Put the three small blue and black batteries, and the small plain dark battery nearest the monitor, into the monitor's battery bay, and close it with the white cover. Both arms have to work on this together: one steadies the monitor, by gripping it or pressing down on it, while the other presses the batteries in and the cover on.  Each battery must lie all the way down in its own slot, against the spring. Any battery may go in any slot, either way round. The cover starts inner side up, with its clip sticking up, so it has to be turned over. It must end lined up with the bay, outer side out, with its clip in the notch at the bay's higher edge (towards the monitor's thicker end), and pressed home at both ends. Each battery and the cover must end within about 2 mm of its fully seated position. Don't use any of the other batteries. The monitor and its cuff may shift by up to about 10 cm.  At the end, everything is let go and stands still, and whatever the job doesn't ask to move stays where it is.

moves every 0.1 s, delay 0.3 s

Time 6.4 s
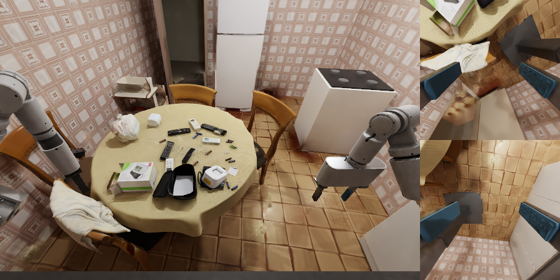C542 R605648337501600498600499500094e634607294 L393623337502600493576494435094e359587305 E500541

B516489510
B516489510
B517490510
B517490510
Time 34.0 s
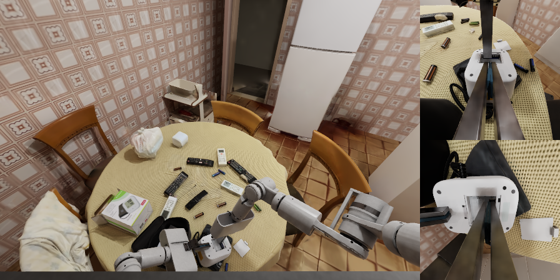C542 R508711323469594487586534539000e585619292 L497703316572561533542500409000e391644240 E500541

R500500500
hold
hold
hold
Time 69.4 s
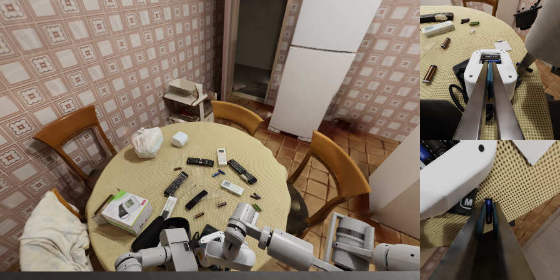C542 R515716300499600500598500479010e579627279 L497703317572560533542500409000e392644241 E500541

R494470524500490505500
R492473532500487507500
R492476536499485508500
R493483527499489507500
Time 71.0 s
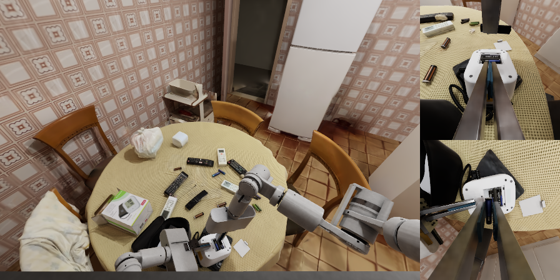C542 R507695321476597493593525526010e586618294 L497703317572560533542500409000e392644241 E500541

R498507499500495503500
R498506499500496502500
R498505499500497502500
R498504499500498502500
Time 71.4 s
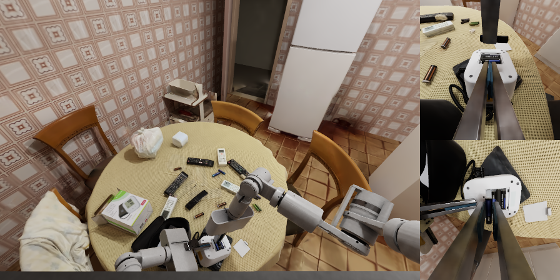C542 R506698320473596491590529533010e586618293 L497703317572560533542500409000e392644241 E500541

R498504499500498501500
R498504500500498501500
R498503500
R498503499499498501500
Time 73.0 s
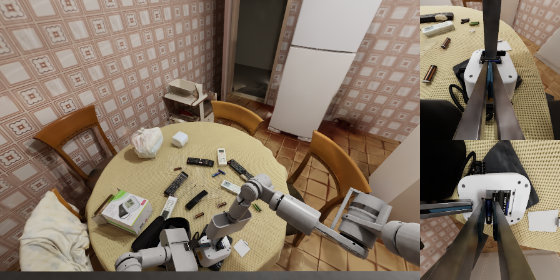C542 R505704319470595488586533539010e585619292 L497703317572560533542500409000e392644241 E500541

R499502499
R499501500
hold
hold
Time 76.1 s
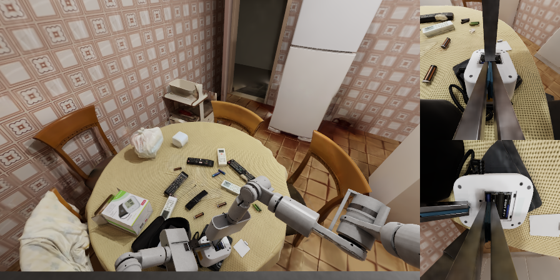C542 R504707320469594488585533540000e584620291 L497703317572560533542500409000e392644241 E500541

hold
hold
hold
hold
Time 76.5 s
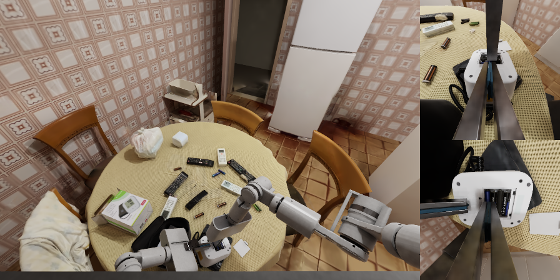C542 R505707319469594488585533541000e585620291 L497703317572560533542500409000e392644241 E500541

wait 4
R499501501
R497502501
R497502500
R498502500
R500503500
R500503500
R500503500
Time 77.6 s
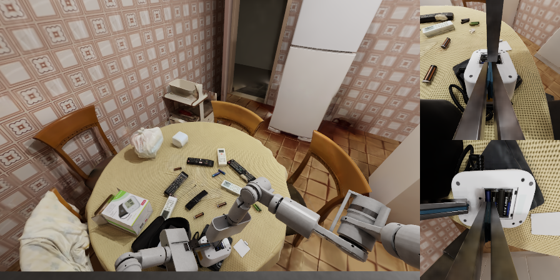C542 R504707319470594488586533540000e585620291 L497703317572560533542500409000e392644241 E500541

R500502500
R500503500
R500503501
hold
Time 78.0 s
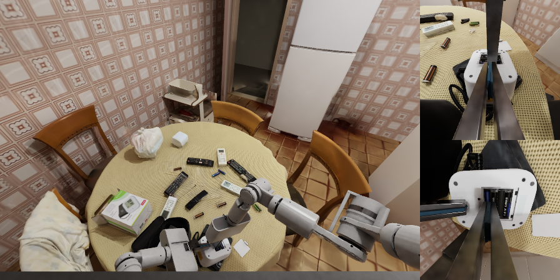C542 R504708318469594487586533540000e584620291 L497703317572560533542500409000e392644241 E500541

R500501500
R500502500
hold
hold
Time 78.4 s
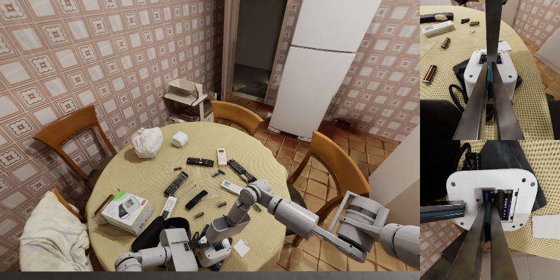C542 R504709319469594487586533540000e584620290 L497703317572560533542500409000e392644241 E500541

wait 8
R504490501500499500519
R508480503500499500519
R518478504501494499534
R525478505503489499522
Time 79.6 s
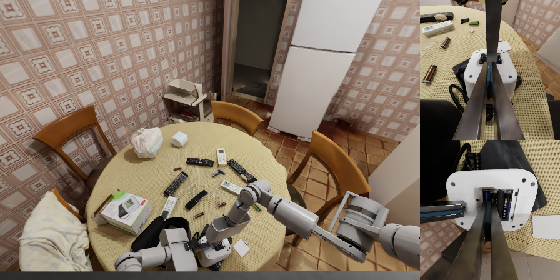C542 R504709319469594487585533540003e584620291 L497704317572560533542500409000e392644241 E500541

R516487504508474503512
R505496502512460506500
R500500500513456506500
R500500501513457506500
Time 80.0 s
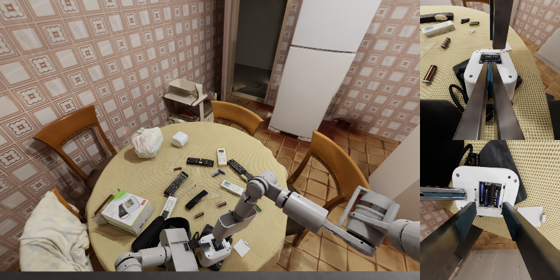C542 R511701319471595486578532554040e590619293 L497703317572560533542500409000e392644241 E500541

R500499501507476503500
R500499501501495500500
hold
hold
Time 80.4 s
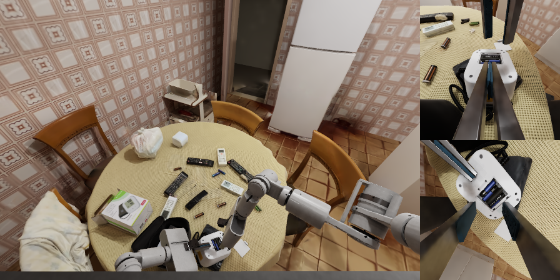C542 R512701319471595486530523593040e593616296 L497703317572560533542500409000e392644241 E500541

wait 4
R501501499501498500500e502500500
R504504498504491499500e503497502
R509508498506483498500e503494505
R514510498508477497500e503491508
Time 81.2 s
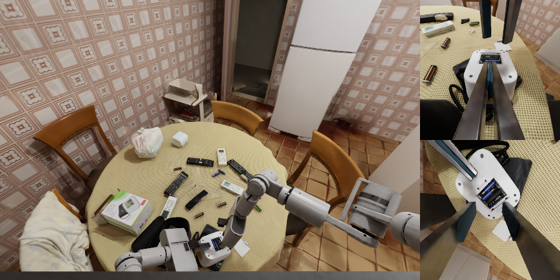C542 R512701320472595486527522594040e593616297 L497703317572560533542500409000e392644241 E500541

R519513499509472496500e504488510
R525515501510469494500e504486511
R529514504510468493500e504485511
R531514507509469493500e504485511
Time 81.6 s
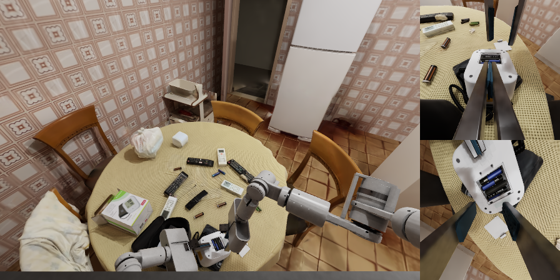C542 R516705318479597488500512599040e594613299 L497703317572560533542500409000e392644241 E500541

R531512509507472493500e503486510
R529509510506475493500e503487509
R523506509504482495500e502490507
R514503506503489497500e502493504
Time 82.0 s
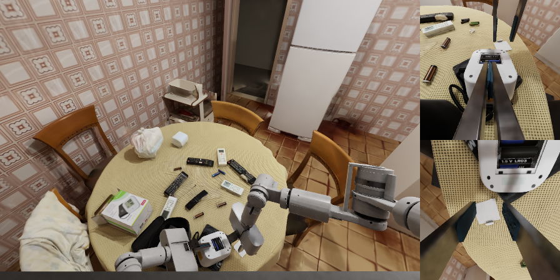C542 R529711320492600495455501589040e595607303 L497703317572560533542500409000e392644241 E500541

R505501503501496499500e500497502
hold
hold
hold
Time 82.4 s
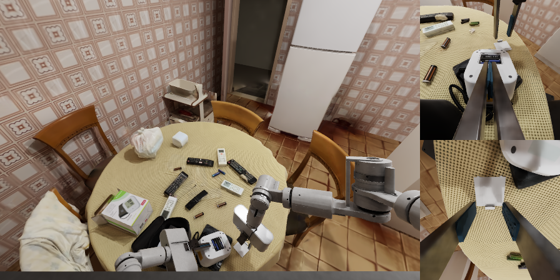C542 R537714323499600499436500577040e596604306 L497703317572560533542500409000e392644241 E500541

hold
hold
R501504501500500500493
R503508503500499499493
R503508503501499499494
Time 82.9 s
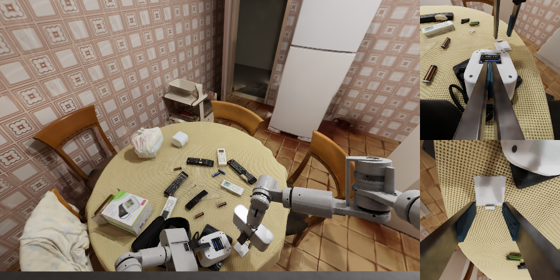C542 R537714323499600499436500577040e596604306 L497703317572560533542500409000e392644241 E500541

R501507501
R501507501
R501507500
R500507500
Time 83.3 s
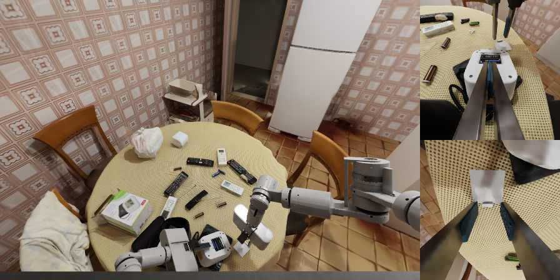C542 R537716325500600500435499576034e595604305 L497703317572560533542500409000e392644241 E500541

R499506500
R500503500500500500477
R500501499500500500477
R500500500500500500486
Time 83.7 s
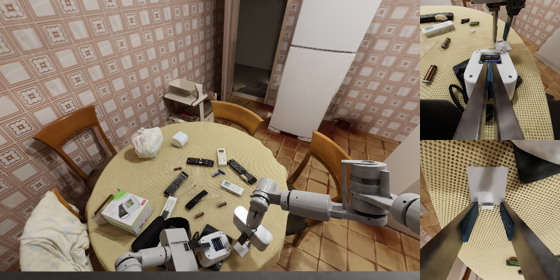C542 R538719325500600501435499576033e594606304 L497703317572560533542500409000e392644241 E500541

R500500500500500500494
R500500500500500500494
R500500500500500500494
R500496500
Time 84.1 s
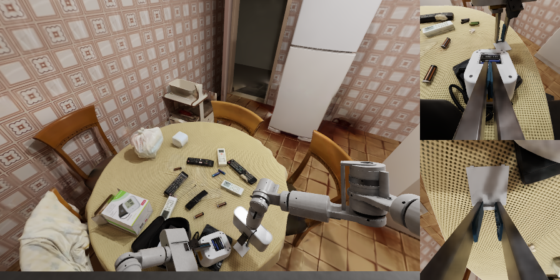C542 R538720325500600501435499576017e594606304 L497703317572560533542500409000e392644241 E500541

R500491500
R501490501 L499498499
R501491501 L499495499
R501489503499502502490 L505493501494497496514
R502487505498503503490 L511490505488493492507
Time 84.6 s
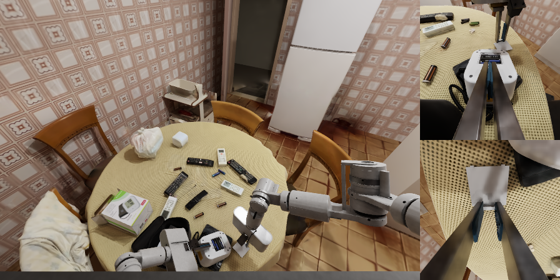C542 R537718324500600500435499576017e595605305 L497703316572561533541500409000e392644241 E500541

R503486506498503503504 L513489506487492491500
R502486505498503503490 L514488506488491491500
R502486505498503503494 L514489506488491491505e517500499
R502486505498503503494 L514489506487492491506
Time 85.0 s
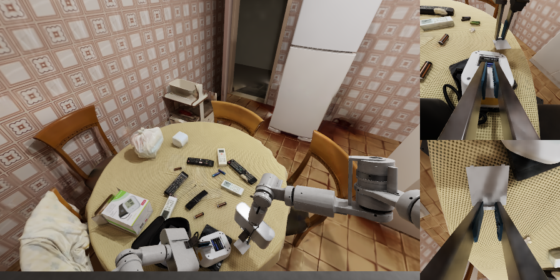C542 R538714326497600499437499578017e598603306 L499701317574560531547487412006e393644241 E500541

R503486505498503503494 L514489506487492491507
R502486505498503504490 L513488506488491491500
R502486506498504504490 L514488506487491491500
R503486506497504503490 L514489506487492491500
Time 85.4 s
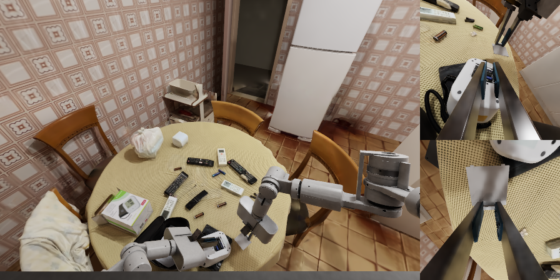C542 R539708328492600496440499580017e603600307 L505697319578556529554465424010e399644242 E500541

R503486505497503503504 L514488506488492491506
R502486505498503503490 L513488506488492491506
R502486505498503503494 L513488506487491491506e507499505
R502486505498503503494 L514489506487491491500e505499506
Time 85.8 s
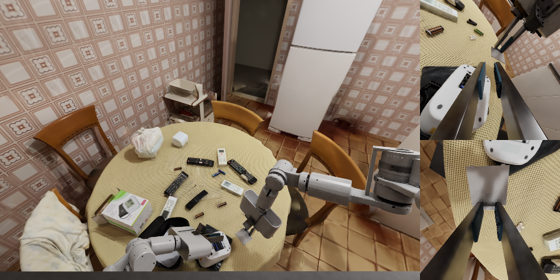C542 R540702330487599493445499583017e608598308 L510693322581551529557444440015e405644242 E500541

R502486505498503503494 L514489506488492492505
R502486506498503503490 L514488507488492491500
R502486506498504504490 L513488507488492491505
R503486505498504504490 L513488506487491491500e507499503
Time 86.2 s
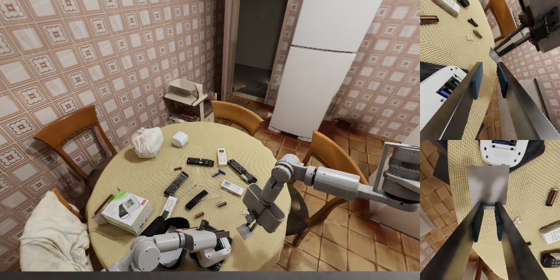C542 R540696332482598490448499586017e612596309 L515689324583546530555427460023e409644243 E500541

R503486505498503503490 L514488506488491491505e504499504
R502486505498503503490 L513490506489492492500
R502486505498503503490 L513489506487492491505
R502486505498503503490 L513488507487492491500
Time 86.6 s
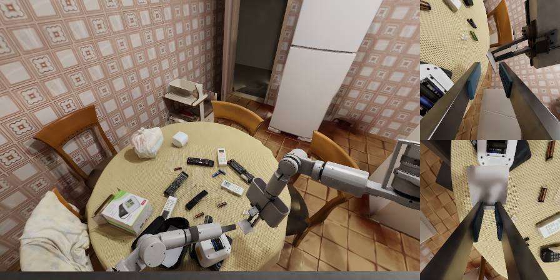C542 R541690334476596488453499588017e616594309 L521684326585541533548414483030e415643243 E500541

R502486506498503503490 L513488507488491491505e508498502
R502486505498503503490 L514488506488491491500e505499502
R502492503499502502490 L507494503494496495500
R501498501 L502497501
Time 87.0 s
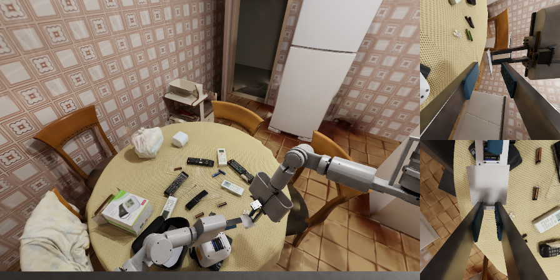C542 R542685336472595487457500590017e619592309 L527679329586536536537407505036e421642243 E500541

hold
R500499500500500500504
R500499500500500500490
R500500500500500500494 L504500503501499500500
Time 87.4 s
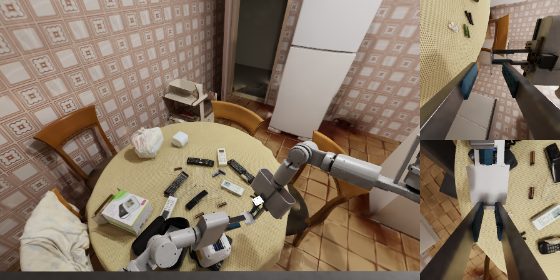C542 R543682337469594486459500591017e620591309 L529678330586534538531406515039e421642243 E500541

R500500500500500500494 L508501505501498501500
R500499500500500500494 L510502505
L510501505501498500500e498499510
L505500503e491502510
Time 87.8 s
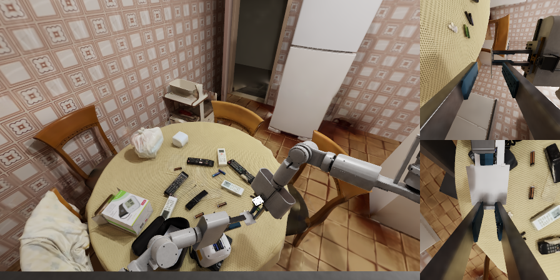C542 R543682337469594486459500591017e620591309 L530678330586534539531406514039e422642243 E500541

L504501503502500501491
L507502504500499500491
L506501502
L505500502500500500482e495500510
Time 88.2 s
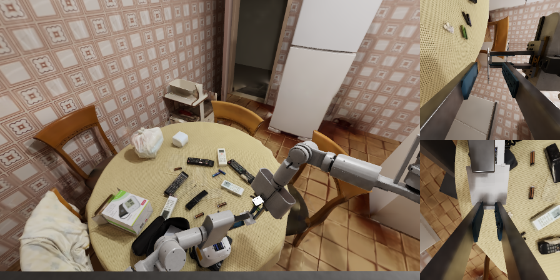C542 R543682337469594486459500591017e620591309 L534679332584534541531406514037e423641246 E500541

L505502503501500500483e493500514
L504502503502500501492
L502500501500500500484
L501499501500500500484e498500504
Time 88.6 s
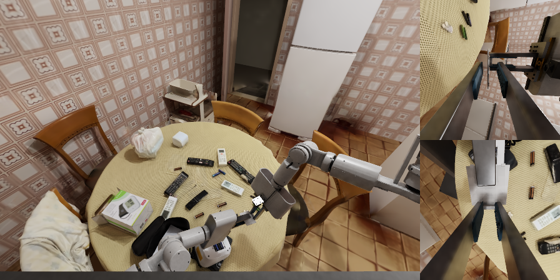C542 R543682337469594486459500591017e620591309 L536679334584534542531406515019e423641248 E500541

L500499501500500500494
hold
hold
hold
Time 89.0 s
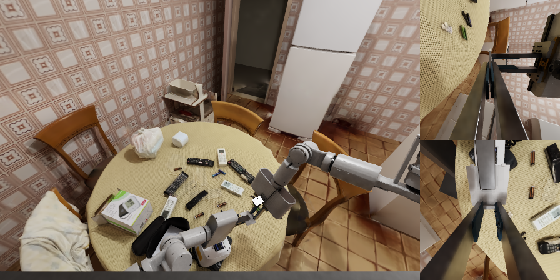C542 R543682337469594486459500591017e620591309 L537680334584535542532406514001e423641250 E500541

R500500500500500500540
R500500500500500500540
R500500500500500500540
R500500500500500500540
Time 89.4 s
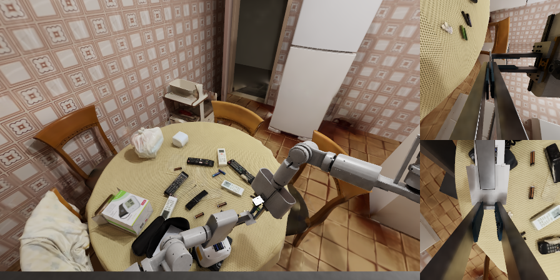C542 R543682337469594486459500591021e620591309 L537680334584535542532406514001e423641251 E500541

R500500500500500500532
R500500500500500500518
R500500500500500500505
hold
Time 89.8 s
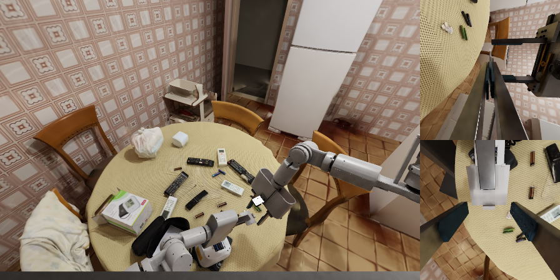C542 R543682337469594486459500591073e620591309 L537680334584535542532406514001e423641251 E500541

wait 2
R498499499 L500500500519508509499
R496498498 L500500500538515519499
R496498498 L499501500543517522499
R496499498 L500500500541517521499
